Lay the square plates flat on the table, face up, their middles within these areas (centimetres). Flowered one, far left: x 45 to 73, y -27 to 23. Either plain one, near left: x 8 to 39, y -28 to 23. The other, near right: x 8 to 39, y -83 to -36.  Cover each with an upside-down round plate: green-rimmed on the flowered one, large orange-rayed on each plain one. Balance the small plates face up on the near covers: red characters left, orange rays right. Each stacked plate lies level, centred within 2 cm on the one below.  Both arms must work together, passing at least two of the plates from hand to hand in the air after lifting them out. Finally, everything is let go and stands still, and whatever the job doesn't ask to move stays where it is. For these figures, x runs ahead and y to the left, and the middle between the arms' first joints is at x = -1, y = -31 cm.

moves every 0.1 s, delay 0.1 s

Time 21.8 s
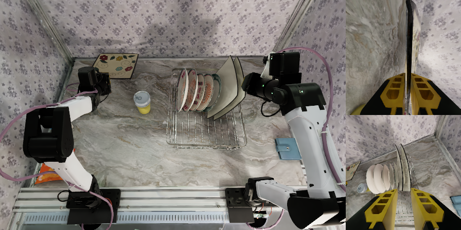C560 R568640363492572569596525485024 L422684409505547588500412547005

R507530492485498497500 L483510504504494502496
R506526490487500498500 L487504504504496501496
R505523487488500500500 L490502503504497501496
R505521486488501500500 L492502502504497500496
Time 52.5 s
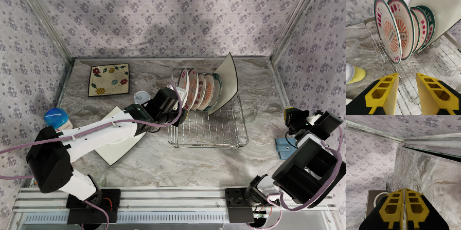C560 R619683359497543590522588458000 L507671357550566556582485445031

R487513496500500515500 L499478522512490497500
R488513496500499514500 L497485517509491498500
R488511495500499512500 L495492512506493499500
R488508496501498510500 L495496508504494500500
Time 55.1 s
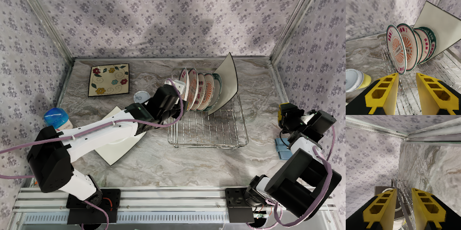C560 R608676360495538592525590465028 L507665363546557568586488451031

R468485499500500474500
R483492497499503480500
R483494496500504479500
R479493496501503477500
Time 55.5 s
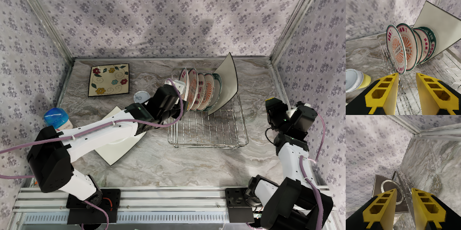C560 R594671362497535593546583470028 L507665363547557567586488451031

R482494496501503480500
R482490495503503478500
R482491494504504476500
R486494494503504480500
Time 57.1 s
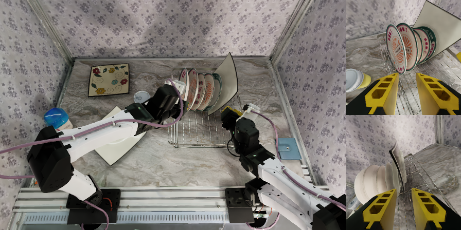C560 R557672357499526596590543489028 L507666363546558567586488451031

R503494506505505495500
R502496506504504495500
R501495505504504496500
R501495505503504496500
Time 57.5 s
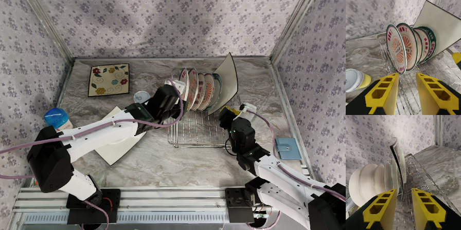C560 R557674359501526596591540488028 L507666363546558567586488451031

R500496505503503496500
R502493504503504496500
R503490503504503497500
R504488502505504498500
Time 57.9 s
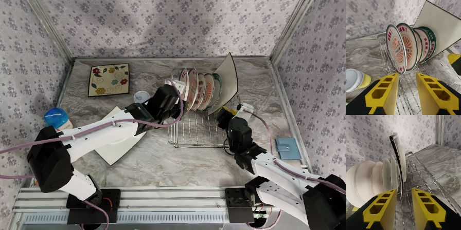C560 R556676359501528596592537488028 L507666363546558567586488451031

R504487502505504498500
R504488502504504498500
R504490501504504498500
R504491501503503499500
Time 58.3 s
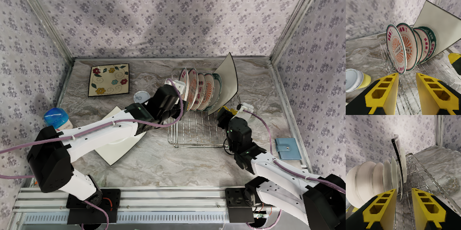C560 R556675359503526596592537487028 L507666363546558567586488451031

R503492502503502500500
R501494501
R500494501
R500496501
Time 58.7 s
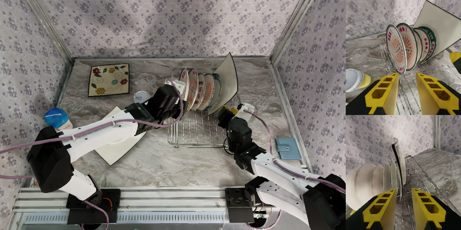C560 R557674360505524597592536486028 L507666363546558567586488451031

R499496501
R499496501
R499496501
R499497501
R499497501
R499497501
R499497501
R499497501
R498499501
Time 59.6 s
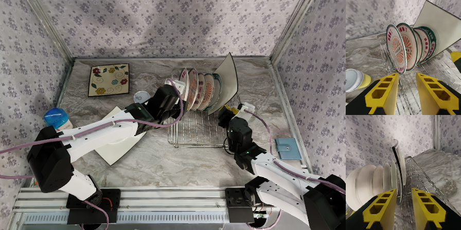C560 R557673360505523597592537486028 L507666363546558567586488451031

R498500500
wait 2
R497501510502500501500
R494501520504500501500
R494505527503500501500
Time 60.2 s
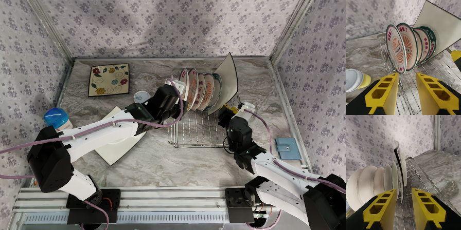C560 R556672362505522597592538487028 L507666363546558567586488451031

R497506529502499500500
R501502525
R501500522503499500500
R499502516
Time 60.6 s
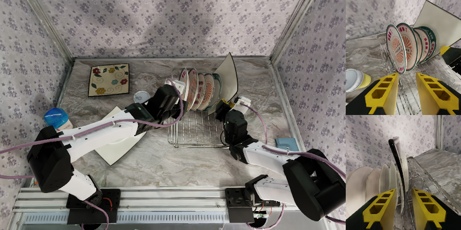C560 R556675370506522597592537486028 L507666363546558567586488451031

R499504513500499500500
R500505508
R501504505
R501506501
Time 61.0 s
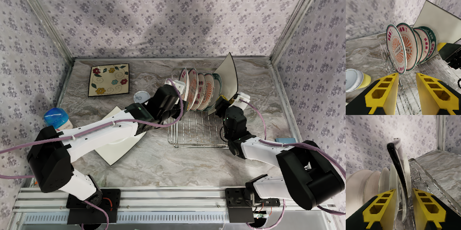C560 R556675373505521598592538487028 L507666363546558567586488451031

R501507501
R500507501499500499487
R499506501498500499487
R499507501498500499478
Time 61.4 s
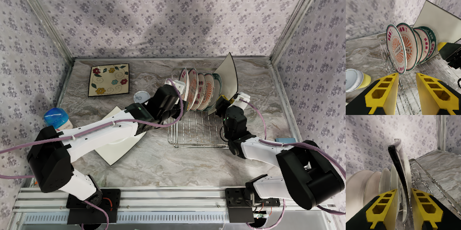C560 R556675373505521598592538487016 L507666363546558567586488451031

R499505500499500499485
R499505500499500499495
R497503501
R496501500499500500500
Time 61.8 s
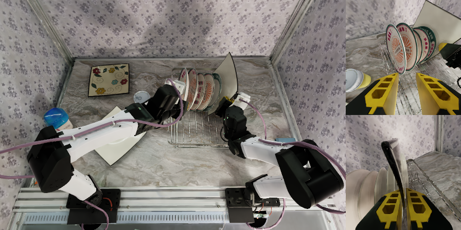C560 R557676373508522597593535485005 L507666363546558567586488451031

R495499499498500498500
R493493498497499496497
R491487498497498495497
R496480497497497496497
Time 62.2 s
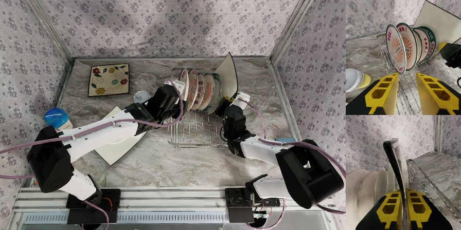C560 R557675373509524597593532483004 L507666363546558567586488451031

R500473495497496497497
R509463495499496499497
R516453496500497500497
R523443497503498501497
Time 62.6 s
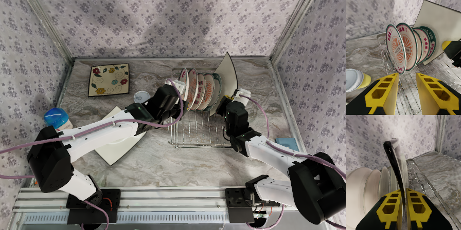C560 R558670372507530595595528485004 L507666363546558567586488451031

R526438497504498501497
R524438496504498502497
R519440495504497502497
R520443493505496510497
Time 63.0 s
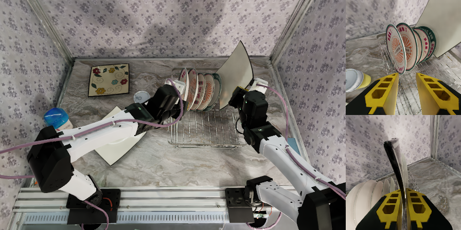C560 R568653371507529595594531484004 L507666363546558567586488451031

R525444492506496517497
R529453490506497522497
R526460489507498526497
R519469489506497527497
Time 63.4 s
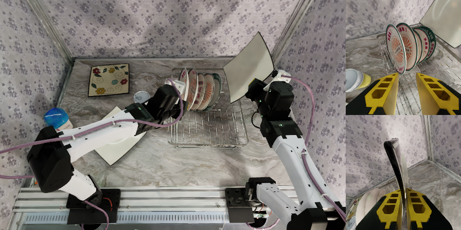C560 R582644369506530595585548480004 L507666363546558567586488451031

R514474491506496528497
R514475492507496528497
R514474493508497527497
R514474493508497527497
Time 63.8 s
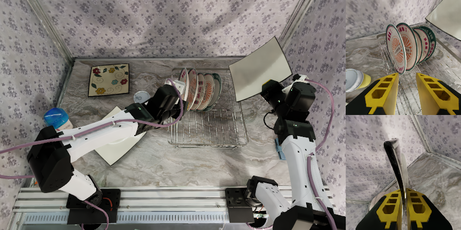C560 R591646366501532595568569476004 L507666363546558567586488451031

R514475494508496526497
R514477493507496526497
R513479493506496526497
R513484491505495525497
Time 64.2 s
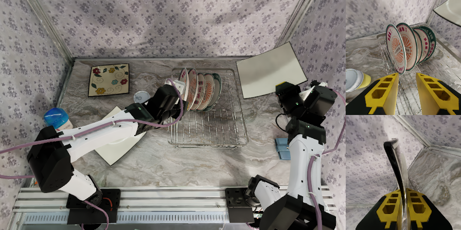C560 R599646363497531595549583474004 L507666363546558567586488451031

R513487490505495524497
R515498491503496522497
R515507493501497519497
R509508496501496515497
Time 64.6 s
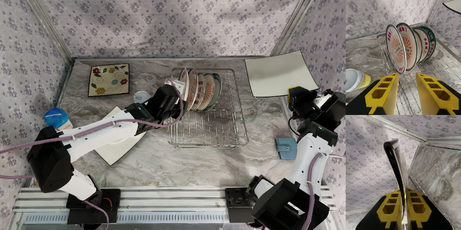C560 R608649360494531595527592472004 L507666363546558567586488451031

R507516497499497511497
R507523498498497509497
R509532498497498509497
R505527498498498507497
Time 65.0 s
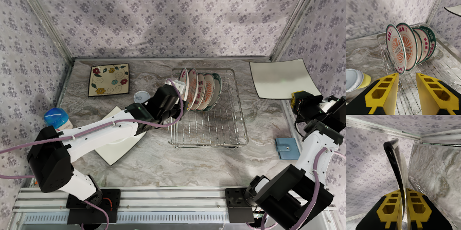C560 R614658359492536593514593465004 L507666363546558567586488451031

R503526498498498504497
R500519499500497502497
R502519499500497501497
R502520499500497501497
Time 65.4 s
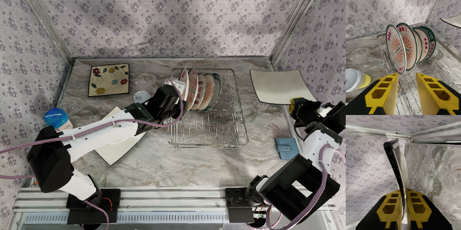C560 R616665358492540591509592461004 L507666363546558567586488451031

R500514499501497500497
R498510499502497499497
R498508499502497498497
R498508499502497498497
